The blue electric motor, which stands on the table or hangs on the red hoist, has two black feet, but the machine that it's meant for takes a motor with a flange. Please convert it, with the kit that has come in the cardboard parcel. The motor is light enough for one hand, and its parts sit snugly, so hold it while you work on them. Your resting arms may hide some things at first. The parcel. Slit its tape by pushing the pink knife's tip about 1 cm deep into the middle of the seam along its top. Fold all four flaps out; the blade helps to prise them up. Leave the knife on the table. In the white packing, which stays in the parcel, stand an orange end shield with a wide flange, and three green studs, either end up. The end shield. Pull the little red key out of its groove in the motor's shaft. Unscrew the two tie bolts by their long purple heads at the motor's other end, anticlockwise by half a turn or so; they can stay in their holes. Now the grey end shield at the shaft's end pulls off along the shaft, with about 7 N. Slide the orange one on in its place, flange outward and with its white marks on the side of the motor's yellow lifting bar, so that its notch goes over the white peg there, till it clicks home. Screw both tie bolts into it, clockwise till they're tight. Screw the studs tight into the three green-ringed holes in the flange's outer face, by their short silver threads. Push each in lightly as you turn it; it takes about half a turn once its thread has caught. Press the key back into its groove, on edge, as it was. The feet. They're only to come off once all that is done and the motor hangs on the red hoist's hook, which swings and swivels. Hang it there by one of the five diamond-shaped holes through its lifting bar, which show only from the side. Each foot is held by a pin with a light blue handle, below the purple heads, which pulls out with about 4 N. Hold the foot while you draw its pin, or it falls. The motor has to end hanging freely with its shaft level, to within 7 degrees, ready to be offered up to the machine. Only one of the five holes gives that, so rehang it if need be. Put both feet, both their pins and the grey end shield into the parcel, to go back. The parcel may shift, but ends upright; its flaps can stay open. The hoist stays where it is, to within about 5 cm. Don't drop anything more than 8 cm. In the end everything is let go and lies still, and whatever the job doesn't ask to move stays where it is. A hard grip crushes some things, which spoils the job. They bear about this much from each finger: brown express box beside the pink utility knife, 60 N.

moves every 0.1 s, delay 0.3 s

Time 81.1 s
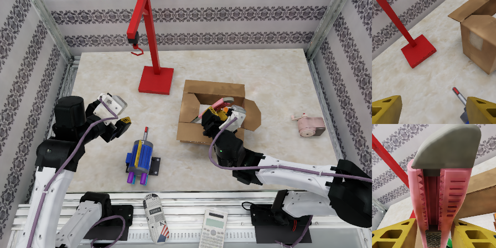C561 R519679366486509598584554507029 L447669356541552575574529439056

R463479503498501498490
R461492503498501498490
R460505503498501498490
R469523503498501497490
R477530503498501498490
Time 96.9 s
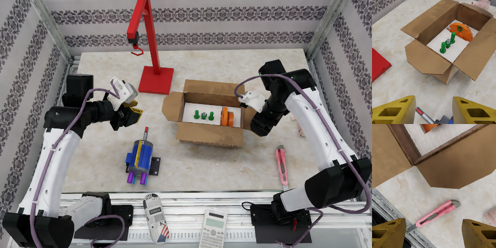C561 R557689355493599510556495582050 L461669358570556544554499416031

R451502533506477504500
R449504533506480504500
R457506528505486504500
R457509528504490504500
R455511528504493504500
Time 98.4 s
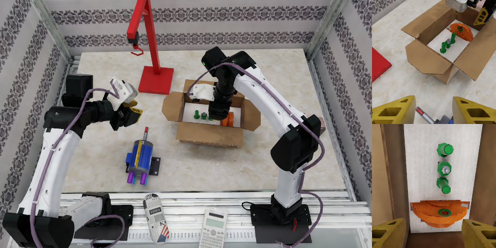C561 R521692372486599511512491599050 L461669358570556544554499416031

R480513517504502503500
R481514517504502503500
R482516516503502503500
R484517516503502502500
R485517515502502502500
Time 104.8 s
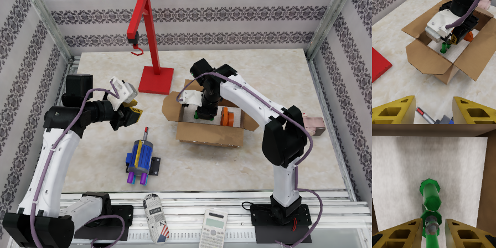C561 R512709379484598514514489598018 L461669358570556544554499416031

R500500500500500500495
R500500500500500500495
R500500500500500500495
R500500500500500500507
R500497500
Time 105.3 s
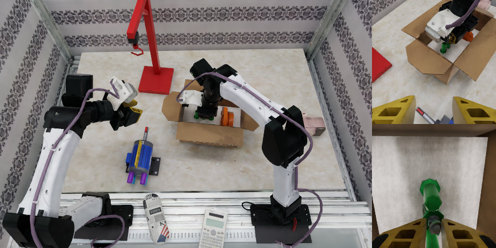C561 R512709379484598513514489598012 L461669358570556544554499416031

R501493500
R501485500
R501477500
R500472500
R500466500
R500469500
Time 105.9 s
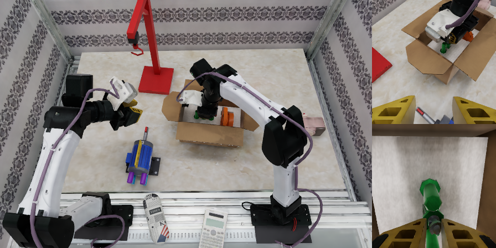C561 R512709379484598513514489598012 L461669358570556544554499416031

R502479498
R502486497
R503488497
R503488497
R503488497
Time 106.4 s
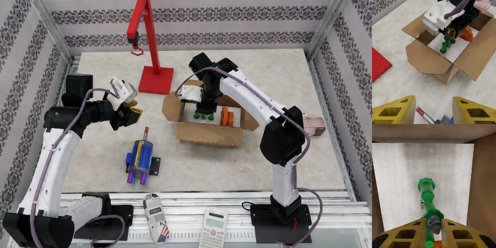C561 R511704380484598514514489598012 L461669358570556544554499416031

R502489497
R501491498
R501494498
R501495499
R500496500
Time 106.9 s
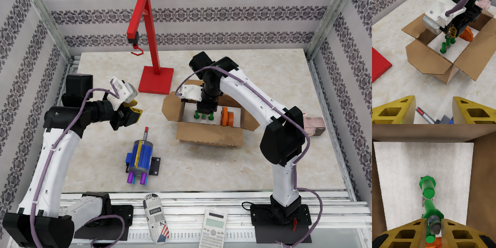C561 R512702379484598513514489598012 L461669358570556544554499416031

R500496500
R500496500
R500497500
R500497500
R500497500
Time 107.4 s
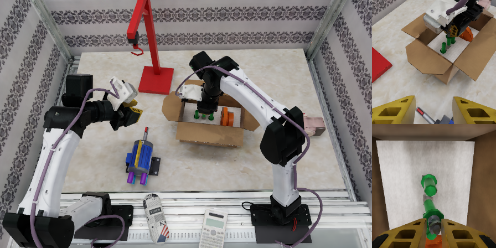C561 R512701379484598513514489598012 L461669358570556544554499416031

R500497500
hold
hold
hold
hold
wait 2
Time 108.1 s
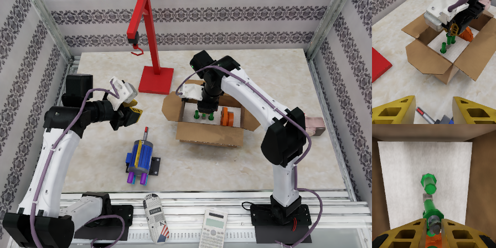C561 R512700379484598514514489598012 L461669358570556544554499416031

R500502500
R500502500
R500496499500500499490 L503500500500502498500
R500489499 L506499501500503496500
R500475500500501500490 L512498503499508492500
R500464501501501501490 L519497503499512487500
R501469500500506503490 L525497504498517483500
R503483497498510504490 L529494503499519480500
R504498495496515508490 L531494501498521479500
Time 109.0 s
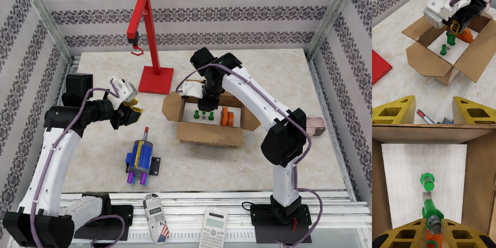C561 R512694379482597516515486598012 L462669359572554544552499415031

R501498495499519512490 L532495500498522478500
R500495498501522517490 L533495499497522477500
R495490506504523521490 L532495498496522477500
R491489511505523524490 L533494496496523477500
R490490512505523525490 L531493495497523477500
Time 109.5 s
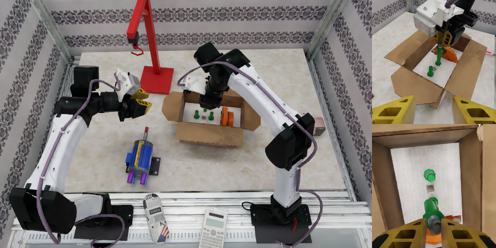C561 R514688376479596518527488596012 L470667364588538530535491407031

R489490512504523526490 L530494493497523477500
R488488512504522527490 L528493492497524478500
R488486513504521528490 L525492491498523479500
R488485512503521528490 L522490490499522481500
R488484512503520529490 L517491487500520484500
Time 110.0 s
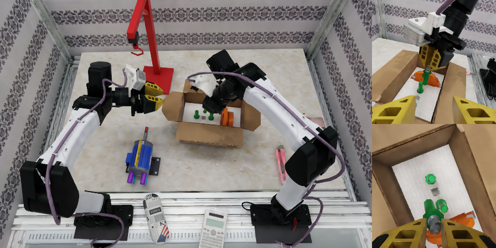C561 R515687373466590528553493584012 L481666366599514509512483402031

R488483511502519530490 L515494484500518487500
R489482510502518530490 L512498481499515490500
R489480510502517531490 L508502479499513493500
R489479510501516531490 L505503480498509496500
R489478510501515532490 L502503484498506498500
